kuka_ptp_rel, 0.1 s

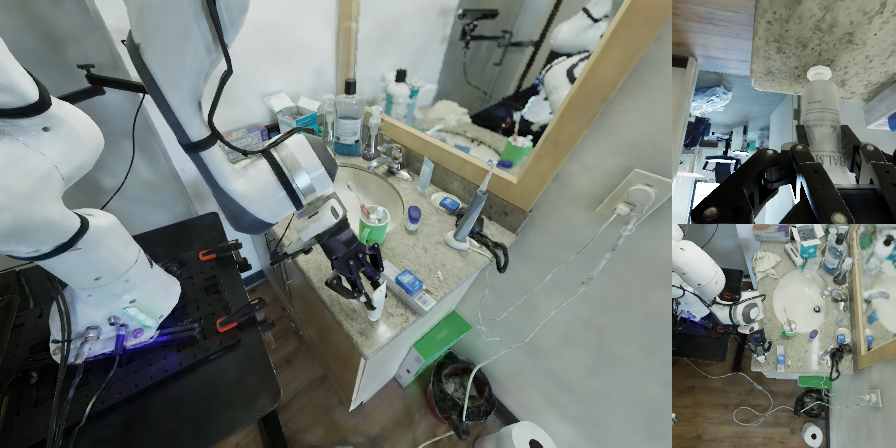R joints -27 11 6 -148 -107 139 151, 410 -263 68, 20 -73 -65, 96 27 -2, 32. Camera 209 -441 518, 37 61 -70, 86 -50 1

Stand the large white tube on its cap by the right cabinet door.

PTP_REL {A1 -0.03, A2 0.00, A3 -0.02, A4 0.11, A5 0.24, A6 0.06, A7 -0.09}
GRIP(60.0)
